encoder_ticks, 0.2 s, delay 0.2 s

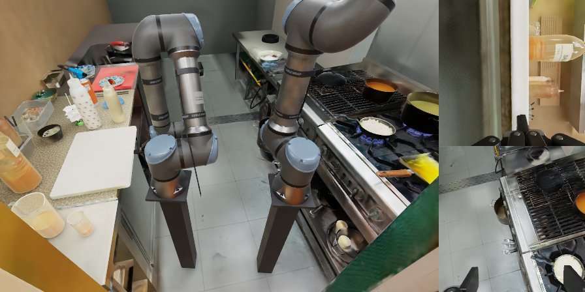R joints 24 -87 27 -41 -64 -63, 378 -474 698, 48 2 -88, -1 -100 -3, 87. L joints -73 -124 -152 -81 182 92, 161 440 10, -26 97 0, -1 0 100, 0. Camera -564 3 728, 74 5 -67, 6 -100 -1
2322,1056,2353,1583,1325,1335,87,1218,635,317,1125,4121,3095,0

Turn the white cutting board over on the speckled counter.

2322,1056,2353,1583,1325,1335,88,1300,632,299,1120,4203,3069,0
